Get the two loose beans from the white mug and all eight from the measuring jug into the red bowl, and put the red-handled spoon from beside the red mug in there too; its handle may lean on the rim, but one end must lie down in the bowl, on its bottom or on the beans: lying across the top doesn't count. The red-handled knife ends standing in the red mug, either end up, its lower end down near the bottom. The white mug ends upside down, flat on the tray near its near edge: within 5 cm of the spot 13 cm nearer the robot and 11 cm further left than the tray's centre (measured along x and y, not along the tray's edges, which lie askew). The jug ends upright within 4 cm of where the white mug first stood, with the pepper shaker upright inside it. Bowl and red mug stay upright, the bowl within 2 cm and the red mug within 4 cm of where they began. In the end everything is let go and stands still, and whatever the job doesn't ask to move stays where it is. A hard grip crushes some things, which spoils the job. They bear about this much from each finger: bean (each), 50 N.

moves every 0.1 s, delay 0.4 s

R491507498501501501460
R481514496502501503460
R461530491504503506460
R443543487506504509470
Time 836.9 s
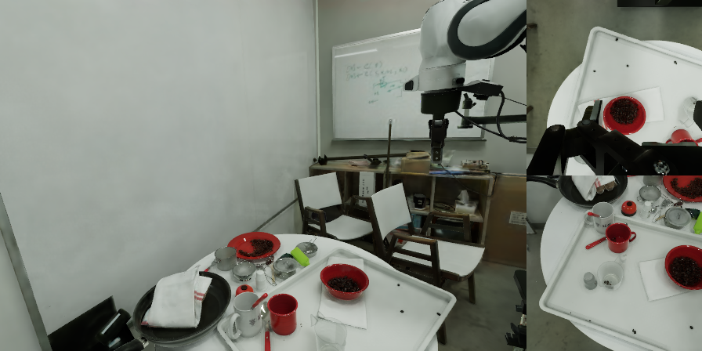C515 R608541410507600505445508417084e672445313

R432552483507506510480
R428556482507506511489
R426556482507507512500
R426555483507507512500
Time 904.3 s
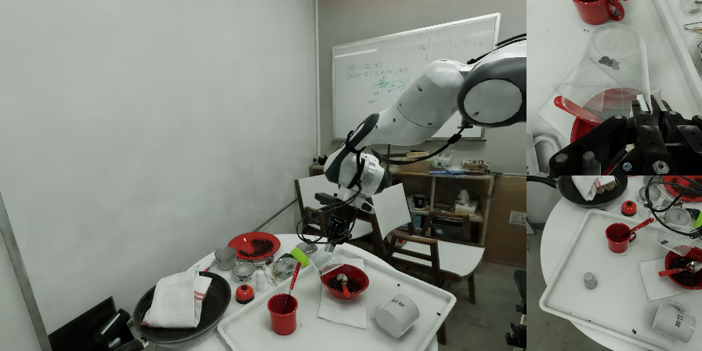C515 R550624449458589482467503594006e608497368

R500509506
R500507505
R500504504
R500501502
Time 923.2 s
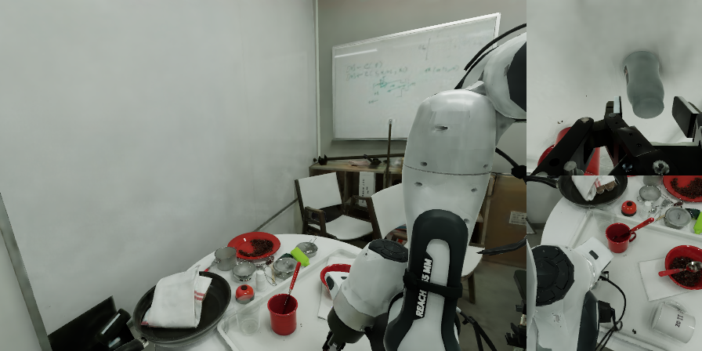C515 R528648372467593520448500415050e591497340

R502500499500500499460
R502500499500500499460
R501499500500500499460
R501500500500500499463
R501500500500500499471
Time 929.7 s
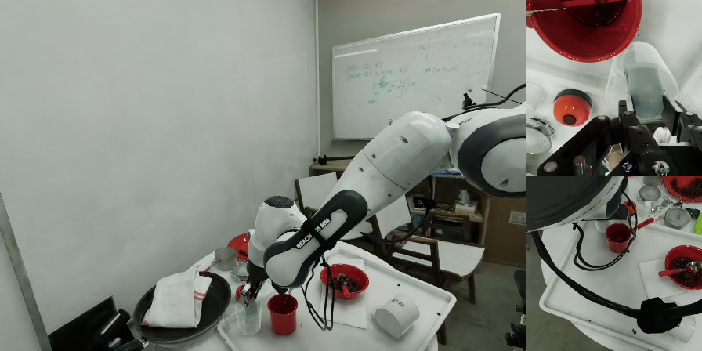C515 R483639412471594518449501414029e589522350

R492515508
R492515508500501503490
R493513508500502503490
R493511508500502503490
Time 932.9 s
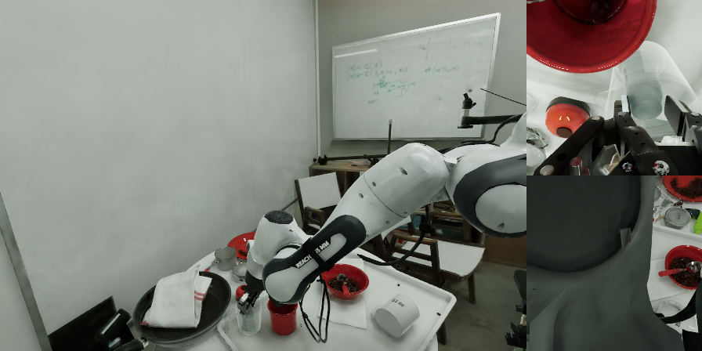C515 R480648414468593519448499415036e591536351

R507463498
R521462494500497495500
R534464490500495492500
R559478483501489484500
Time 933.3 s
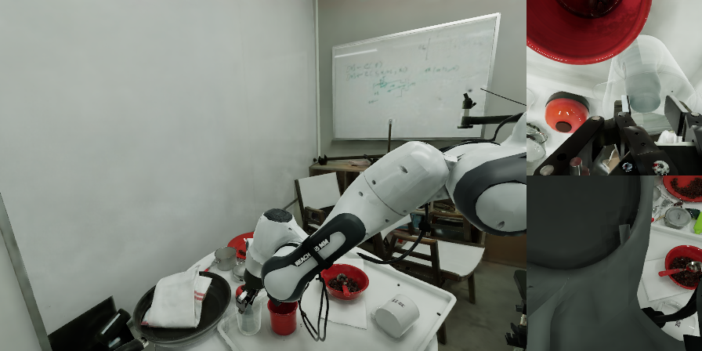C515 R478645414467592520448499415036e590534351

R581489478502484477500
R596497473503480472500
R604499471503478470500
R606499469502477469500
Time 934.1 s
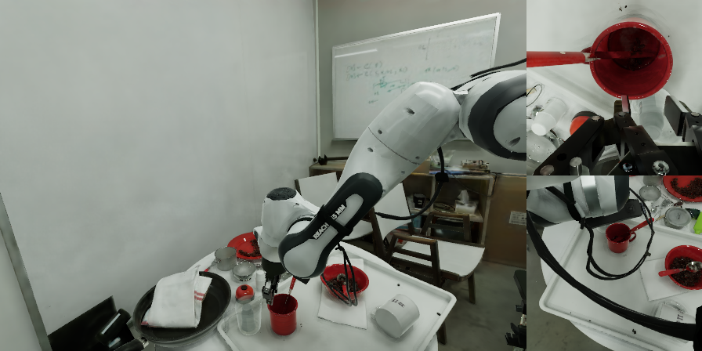C515 R503636410491598520468516407036e591507348

R601502479501474468500
R599507483501474468500
R597510487501474468500
R592512490500475469500
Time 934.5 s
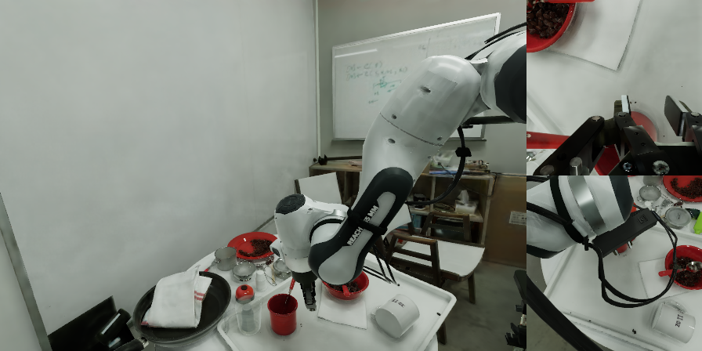C515 R531637404519595525498526404036e592496341

R586514493500477471500
R568513495500481477500
R552512496499485482500
R531508496498490489500
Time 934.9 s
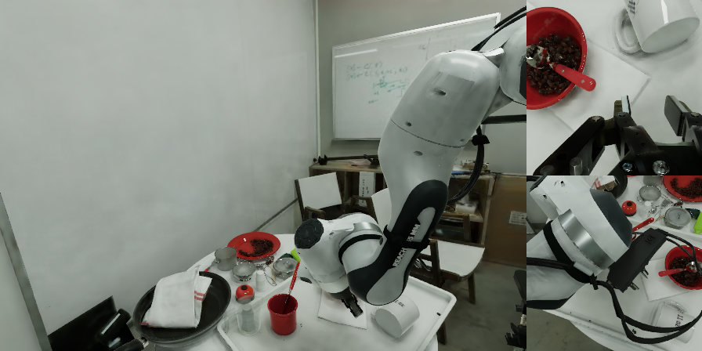C515 R559640402542583537530525408036e591493334

R517505496497494494500
R509502496497496497500
R506501496497497498500
R506502495497498498500
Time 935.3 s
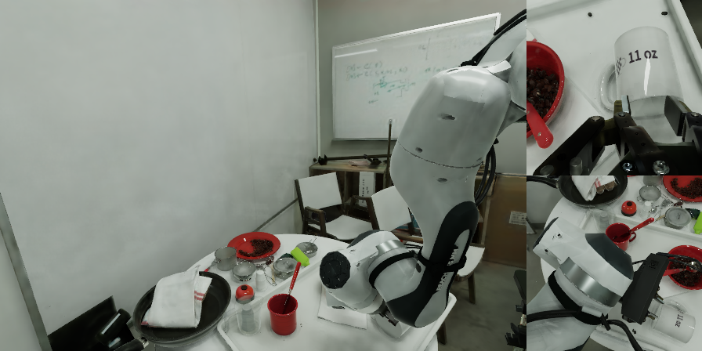C515 R579643401553571547550518416036e589495329

R506502494497498498500
R505502494497499499500
R503502495
R501501496
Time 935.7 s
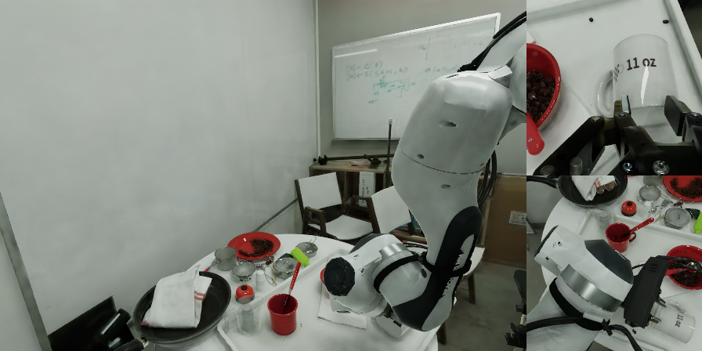C515 R581643402554569548553517417036e588496328

R500501497
R499501498
R499500498
hold
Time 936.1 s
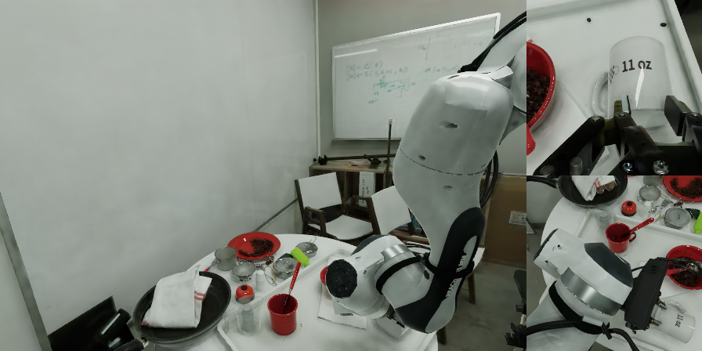C515 R582644401554569548555514418036e588496328

hold
hold
hold
hold
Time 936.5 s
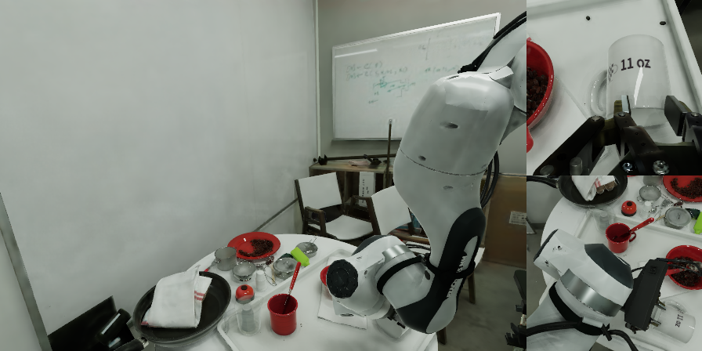C515 R582644400554569548555514418036e588496328

hold
hold
hold
R503506504500499500540
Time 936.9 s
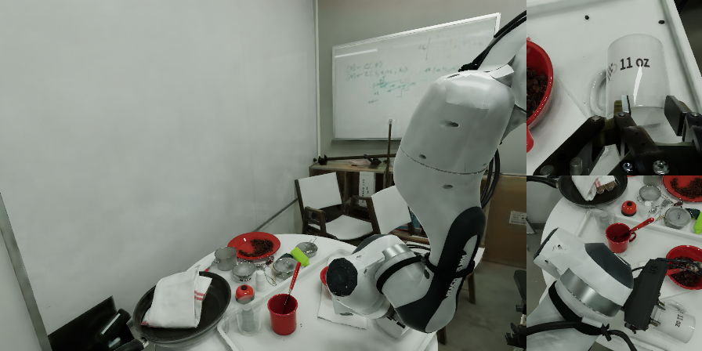C515 R582644400554570547554514417036e588496328

R505510507500499500540
R508515511500499500540
R510520514501499500535
R511523516501499499525
R512525517501499499516
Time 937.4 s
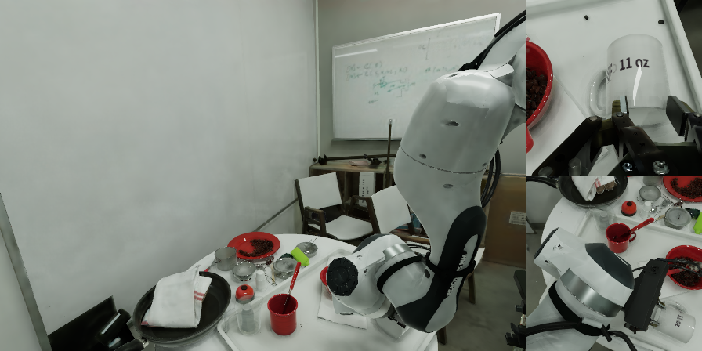C515 R582644400554570547554514417044e588496328

R507520514501499499507
R504519515
R502517515
R501517514
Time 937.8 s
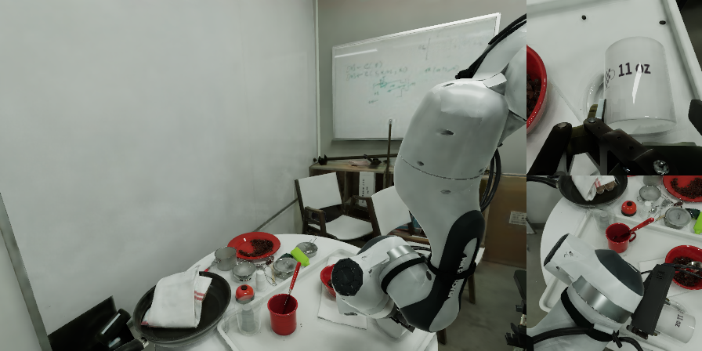C515 R585646402553571546554514417077e588498329

R501516513
R501516512
R502517512
R502518512
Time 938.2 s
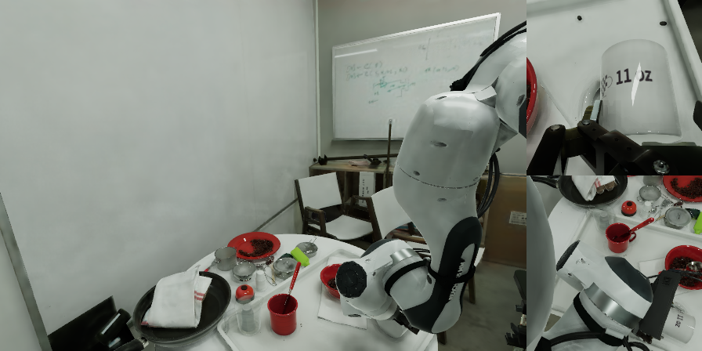C515 R589650404554571546554513417084e587501330

R503518512
R502516512
R500514510
R498511509
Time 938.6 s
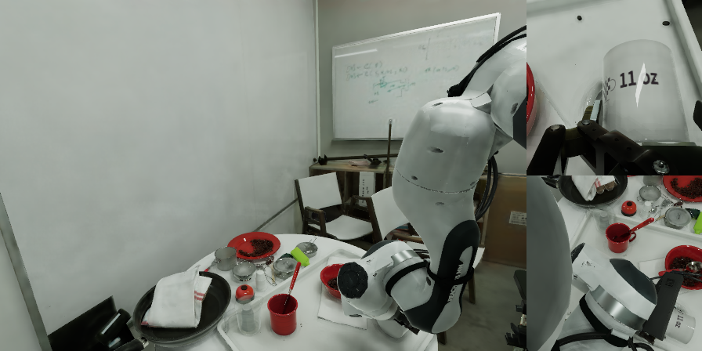C515 R590652406554571546554513417084e586503331

R497510508
R497509508
R497508507
R498507505
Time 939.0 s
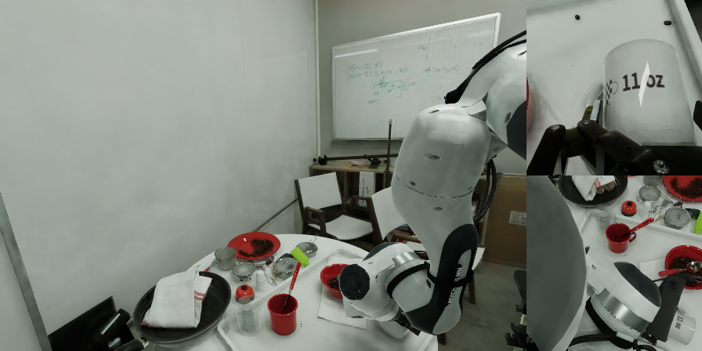C515 R591654407554571546553513417084e586505332

R498504503
R497502500
R498500499
R499499498
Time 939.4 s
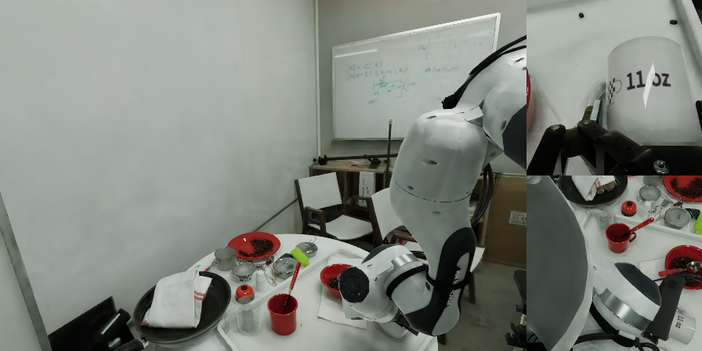C515 R591655408554570547555513418084e586506332

R500498498
R500498498
R501498498
R501498499
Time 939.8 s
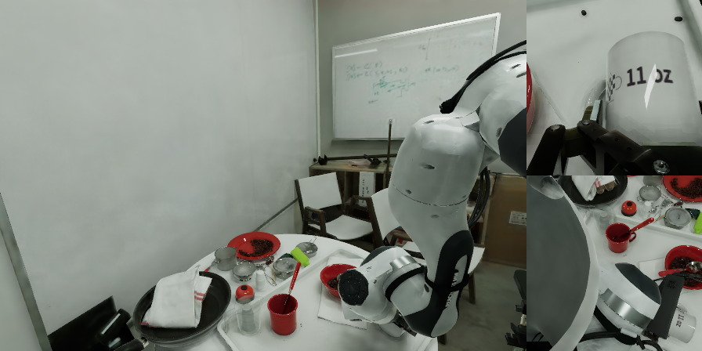C515 R591657409553570548555514418084e585508333

R501498499
R501498499
R501498499
R501498499
R501498499
R501498499
R501498499
R501498499
R501498499
R501498499
R502498499
R502499499
R502499499
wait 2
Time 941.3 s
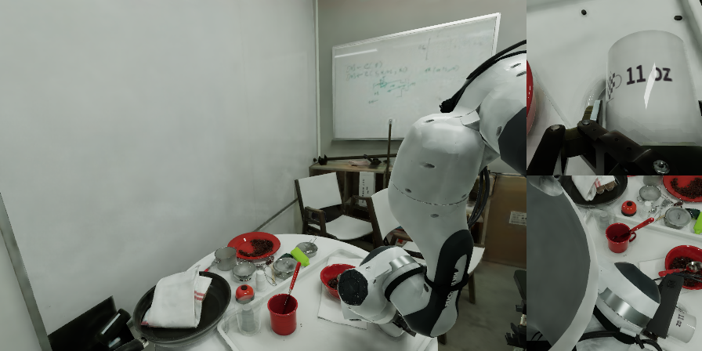C515 R590657409553570548555514418084e586508333

hold
hold
hold
R500501500500500500460
R500501500500500500460
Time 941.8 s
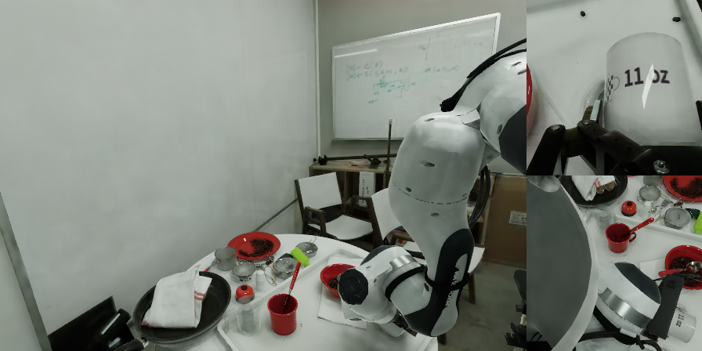C515 R591656409554570547555514418084e586507333

R500501500500500500460
R500501500500500500460
R500501500500500500460
hold
hold
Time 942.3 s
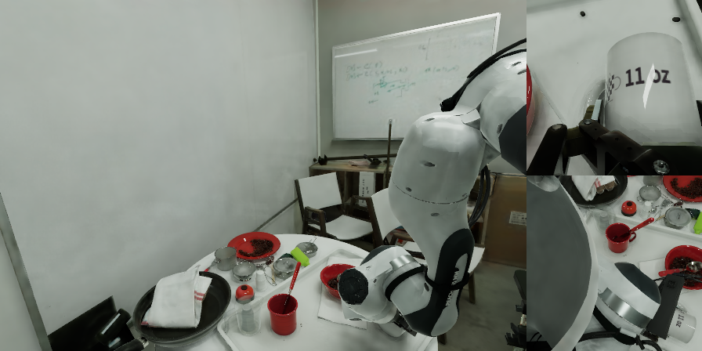C515 R591656409554570547555514418082e586507333

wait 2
R500490500
R499479499499500501490
R494471493495500507490
R488465488492499513490
R479468479485499522490
R475473473480499530490
R474478468476500534490
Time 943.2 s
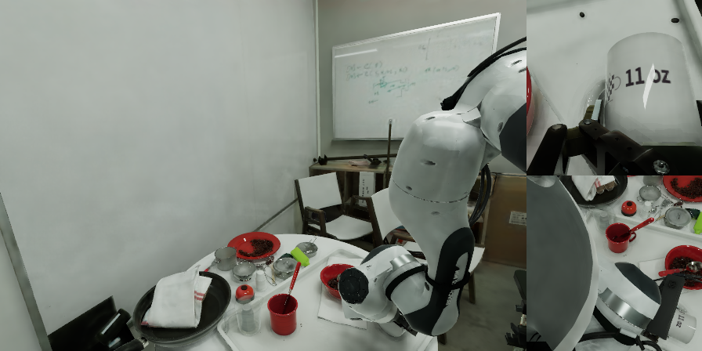C515 R591656409554570547555514417082e586507333

R473480465474501537490
R473482467474501537490
R472482470475501538490
R474485475477500536490
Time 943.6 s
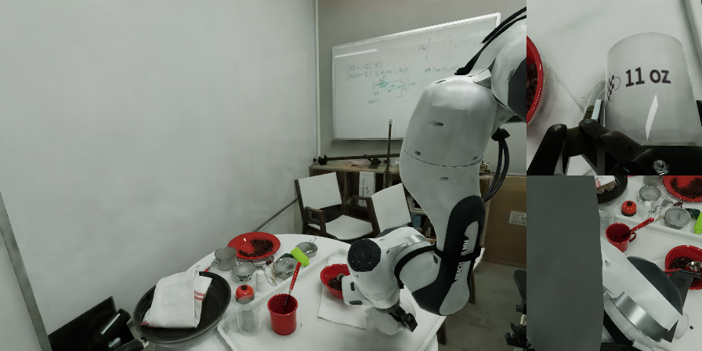C515 R583650402536586537553514416082e592494338

R480487485483500528490
R482491487484500526490
R483493490489500521490
R480498486487500524490
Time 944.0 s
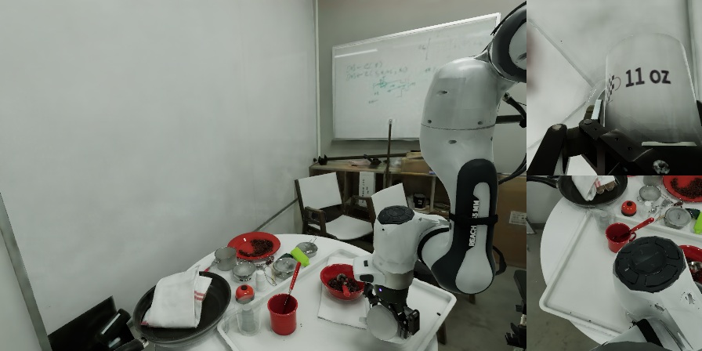C515 R575648391502599510547508412082e608484358

R482501489490500520490
R480504486486500523490
R482504491489501520490
R478504492487501523490
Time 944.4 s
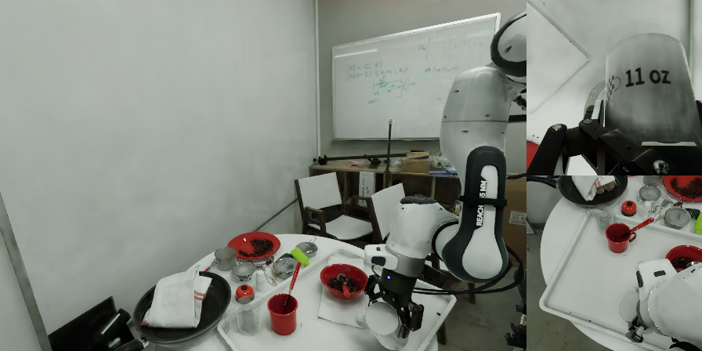C515 R571644387478597494545505411082e629486377

R477505493486501525490
R475506492486501524490
R475506494487502524490
R476511495490503519490
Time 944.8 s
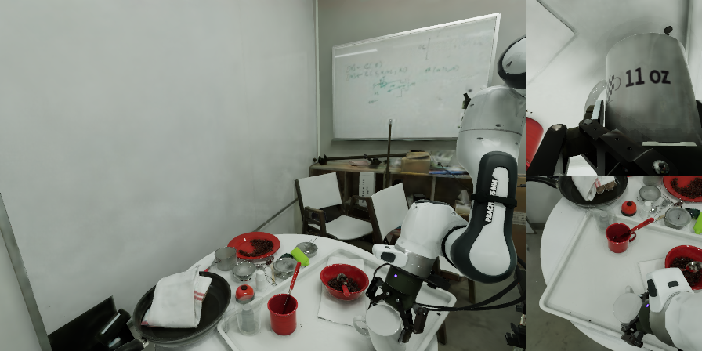C515 R568643383461590483545502411082e649495388

R477514495493502515490
R479518495495501510490
R482519494497500506490
R485518495498500504490
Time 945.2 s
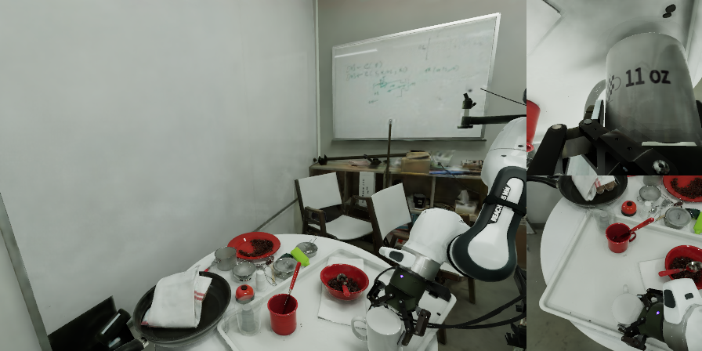C515 R566643381445579472545499411082e674513394

R488518495
R490514495
R492511495e493513501
R493509494
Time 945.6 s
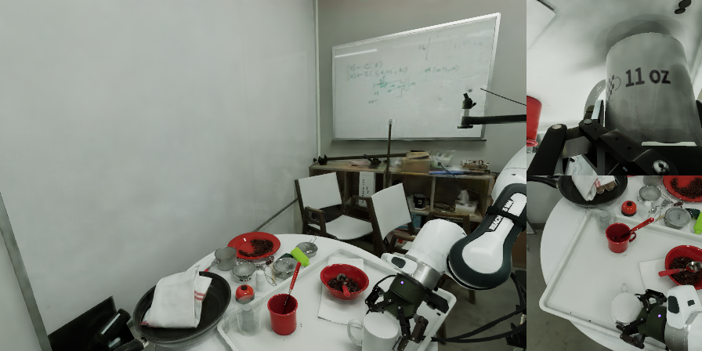C515 R564647381438572470543499410082e684527393

R494508494
R494507494
R494507494
R494507494
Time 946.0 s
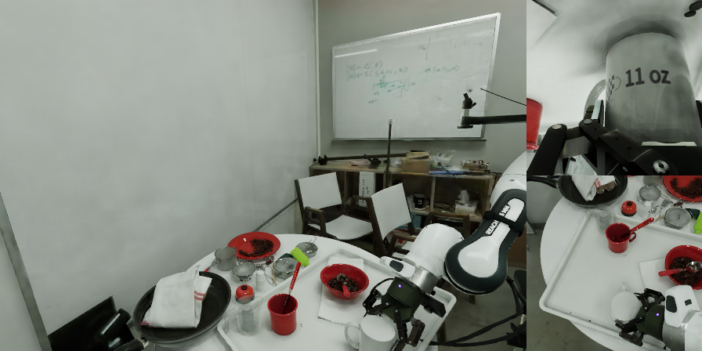C515 R562649381437571470543500410082e684530393

R495506496
R497504498
R499502500
hold
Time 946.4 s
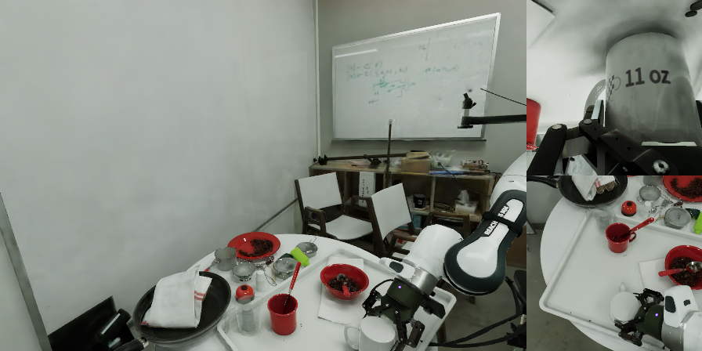C515 R562650381436571469544500410082e683531393

R502499502
R502499501
R502499501
R502499500
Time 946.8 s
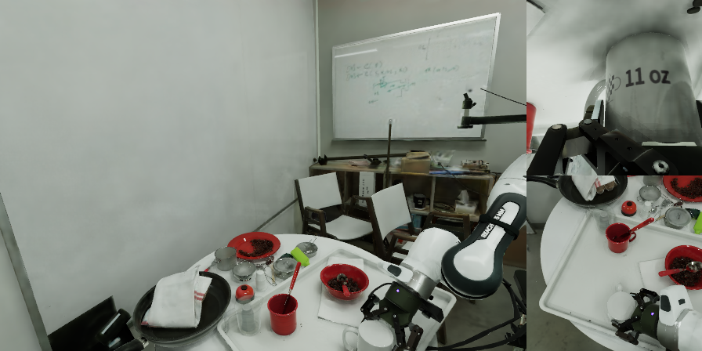C515 R560651379437570468544499410082e682533393

R502499500
R502499500
R502499500
R502499500
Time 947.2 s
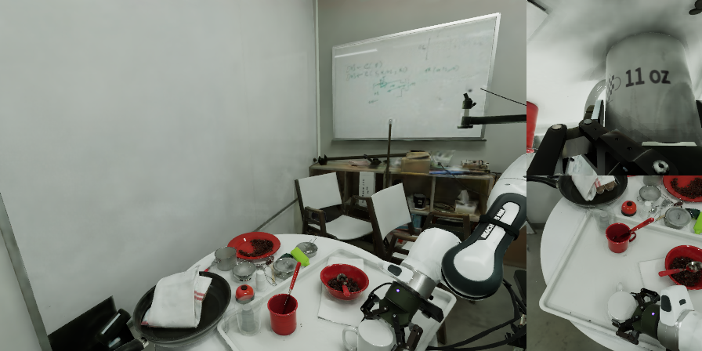C515 R560651380436570469543499410082e682533393

R502499500
R502499500
R502499500
R502499500
hold
hold
hold
R501499498
R500499498
R500499498
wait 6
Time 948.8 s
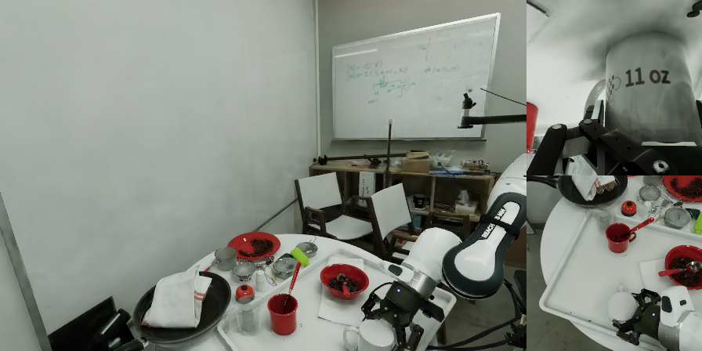C515 R561651380436571469544499410082e682532393

R500499500500500500514
R500499500
R499499500
R499500501
hold
R500502501
R500502501
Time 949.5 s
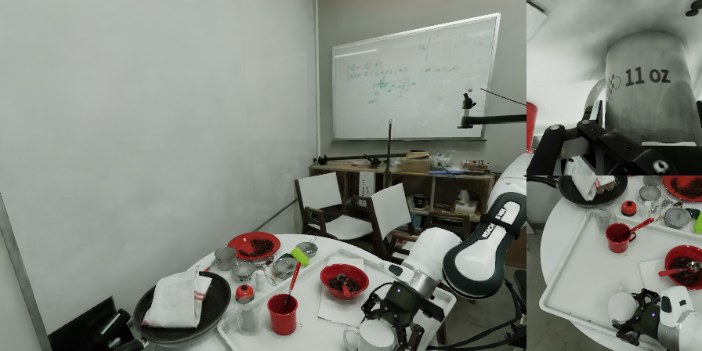C515 R561651380436571469544499410084e682532393

R500502501
R499502500
R499502500
R502499502
R506495503
R509491505
R512488505
R514484505
R516483505
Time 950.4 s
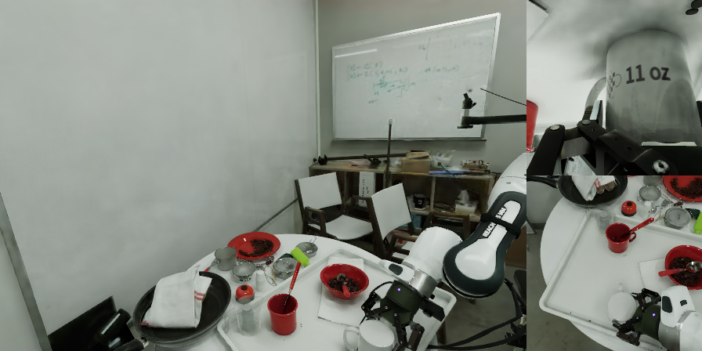C515 R561651380436571469543500410084e682531393

R522476506
R527471508
R529461508
R530453507
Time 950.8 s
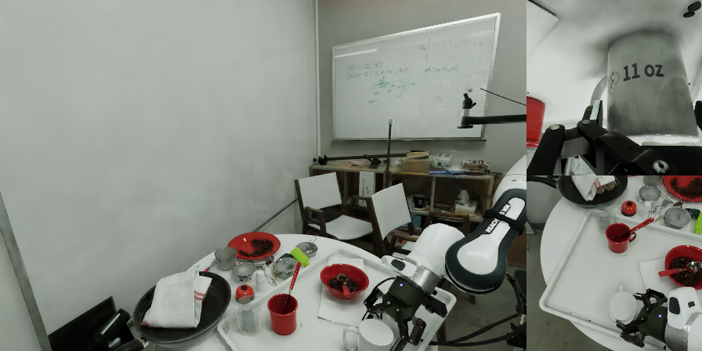C515 R563648382435570470542499409084e686530392

R526454503500497499500
R521458499500497498500
R515473496500497498500e511470491
R509486494500497498500
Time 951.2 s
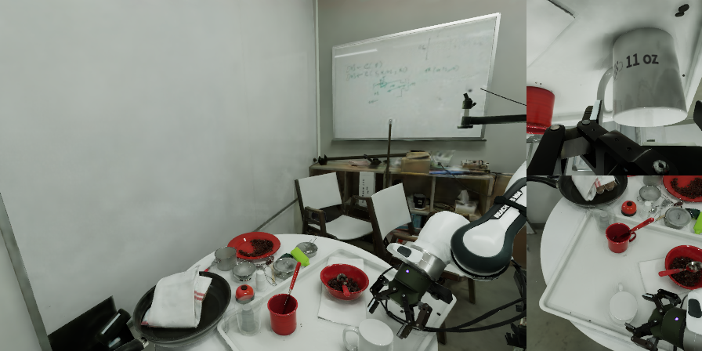C515 R569640386435570470541500409084e695525389

R505495494500497498500
R503499495500497498500
R502500496
R502500497
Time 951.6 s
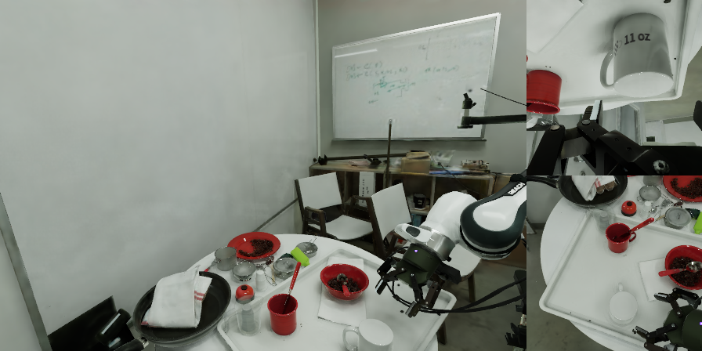C515 R574628388435569470541500409084e703517385

R502500499
hold
hold
hold
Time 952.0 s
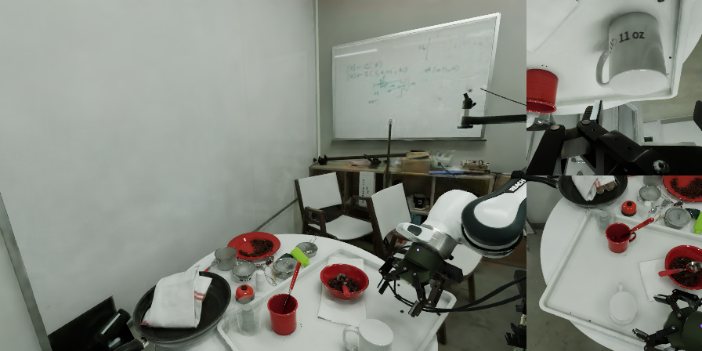C515 R575628387435570469542499409084e703515385

hold
hold
hold
hold
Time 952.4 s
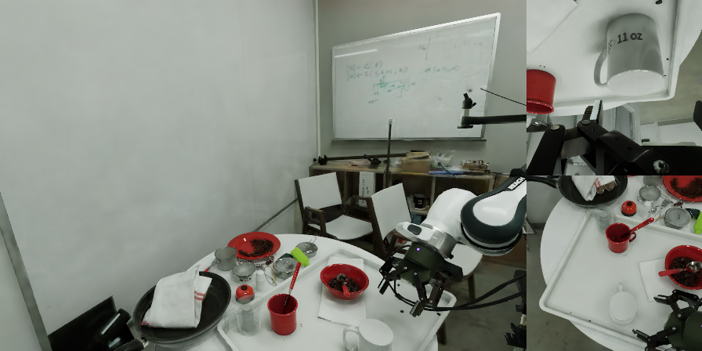C515 R575628387437571468544499410084e702514385

hold
hold
hold
hold
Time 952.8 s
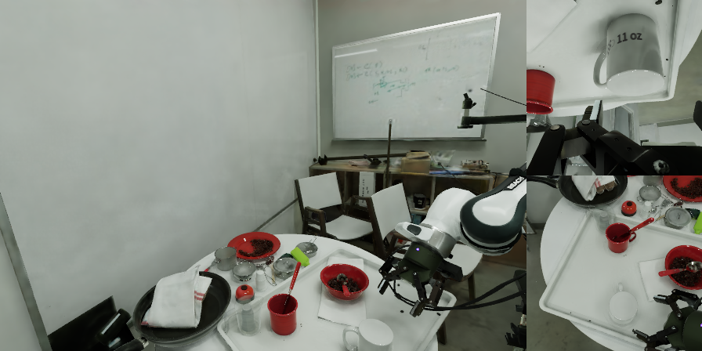C515 R575628387437571468544499410084e702513385

hold
hold
hold
hold
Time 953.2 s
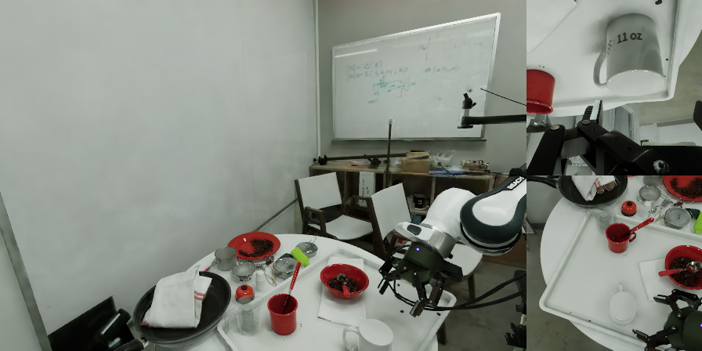C515 R575628387437571468544499410084e702513385

hold
hold
hold
hold
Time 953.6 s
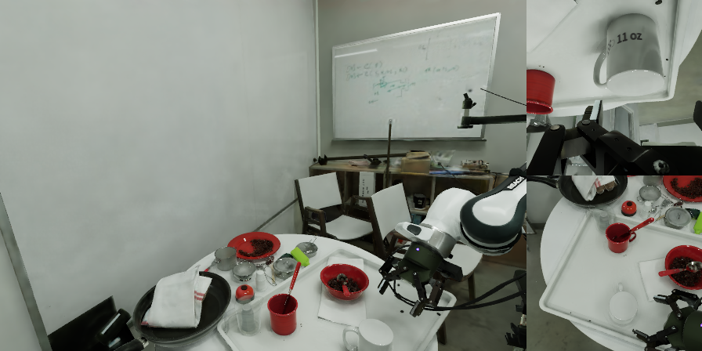C515 R575628387437571468544499410084e702513385

done
